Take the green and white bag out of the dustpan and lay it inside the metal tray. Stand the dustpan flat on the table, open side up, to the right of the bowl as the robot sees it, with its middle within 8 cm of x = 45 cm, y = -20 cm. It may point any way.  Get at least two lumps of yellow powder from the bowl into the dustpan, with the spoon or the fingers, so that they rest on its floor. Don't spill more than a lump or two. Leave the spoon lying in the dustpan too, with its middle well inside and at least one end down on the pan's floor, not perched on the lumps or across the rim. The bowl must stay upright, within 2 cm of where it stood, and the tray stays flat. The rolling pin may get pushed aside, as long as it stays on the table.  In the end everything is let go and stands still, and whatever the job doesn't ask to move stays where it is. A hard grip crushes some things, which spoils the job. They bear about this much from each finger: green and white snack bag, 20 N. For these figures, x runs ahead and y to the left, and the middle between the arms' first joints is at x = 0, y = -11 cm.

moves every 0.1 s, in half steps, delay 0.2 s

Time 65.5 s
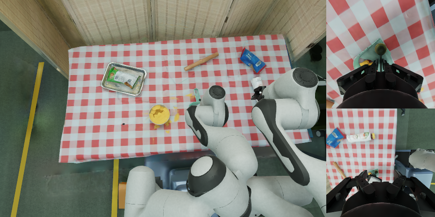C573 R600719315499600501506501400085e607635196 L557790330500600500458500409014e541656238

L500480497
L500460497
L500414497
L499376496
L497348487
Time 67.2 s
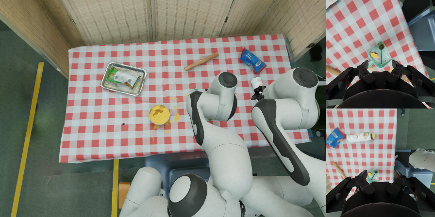C573 R600719315499600501506501400085e607635196 L558757331499600502458501409081e528643228

hold
hold
hold
hold
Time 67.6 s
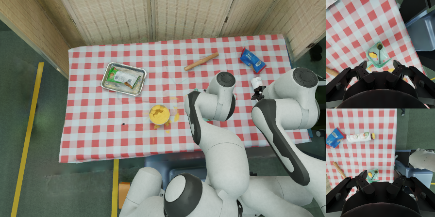C573 R600719315499600501506501400085e607635196 L557757330500600500458500409085e526641228

hold
hold
hold
hold
L500502503
hold
L500502503
L500502503
L500502503
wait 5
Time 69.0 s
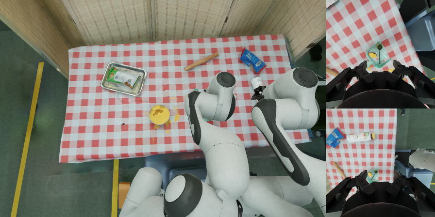C573 R600719315499600501506501400085e607635196 L557757330500600500458500409085e526641228

L502498503
L504498502
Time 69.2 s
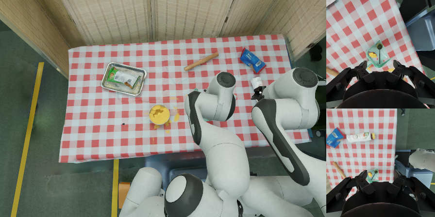C573 R600719315499600501506501400085e607635196 L557757330500600500458500409085e526641228

done
